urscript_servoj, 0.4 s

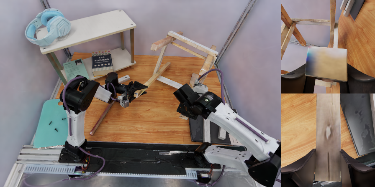R joints 42 61 58 -67 32 60, 197 -218 171, 57 -21 -80, -40 -92 -5, 41. L joints -23 116 51 63 80 74, 334 -12 141, -22 -98 0, -31 7 -95, 30. Camera -173 15 846, 57 -1 -82, 3 -100 3
servoj([0.7259, 1.0684, 1.0177, -1.1730, 0.5541, 1.0525]) # right
rq_move(139) # right
servoj([-0.3991, 2.0297, 0.8898, 1.0962, 1.3916, 1.2967]) # left
rq_move(169) # left

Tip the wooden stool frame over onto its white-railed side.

servoj([0.7275, 1.0673, 0.9511, -1.0592, 0.5588, 0.9749]) # right
rq_move(255) # right
servoj([-0.3847, 2.0210, 0.7976, 1.1784, 1.3302, 1.3146]) # left
rq_move(255) # left
